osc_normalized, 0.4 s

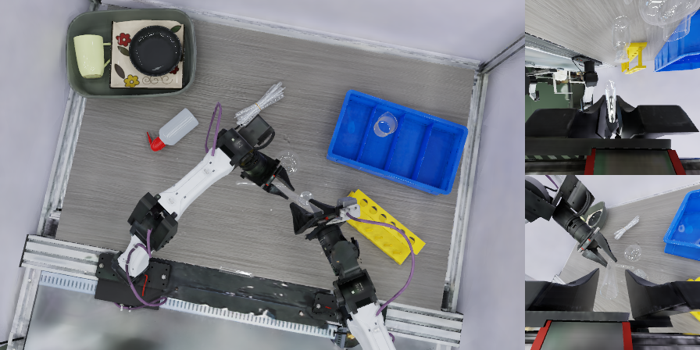R 253 -117 216, 80 54 -25, 37 -78 -50, 53. L 282 -67 172, -32 -63 -70, 88 -47 1, 18. Camera 147 -22 1526, 12 1 -99, 18 -98 1

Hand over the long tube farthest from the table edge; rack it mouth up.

[0.036, 0.026, -0.050, -0.018, 0.042, 0.000, 0.11, 0.001, 0.001, -0.002, 0.004, -0.003, 0.001, 1.00]
